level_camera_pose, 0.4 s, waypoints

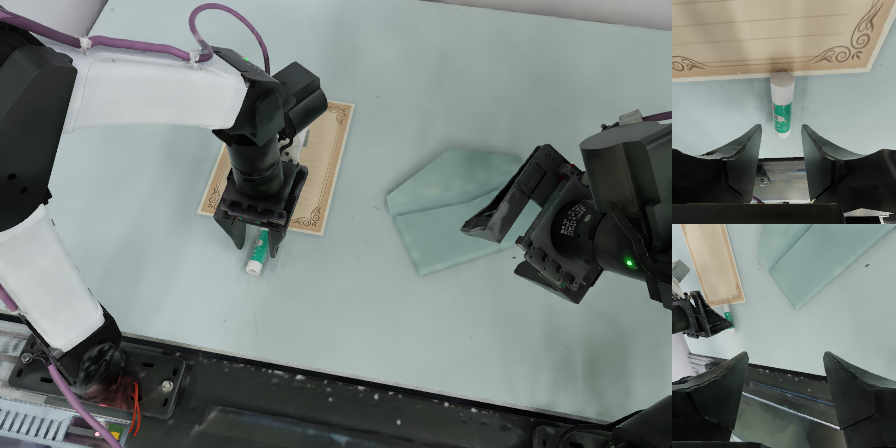R 179 532 283, -27 75 60, 77 54 -34, 78. L -102 654 353, 0 100 -1, 97 0 -26, 40. Camera 689, 0 87 50, 100 0 0
R545633321473575560577554466078 L475664338500600499597500474040

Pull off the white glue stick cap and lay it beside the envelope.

R545633321473575560577554466077 L474669337500600499596500473040
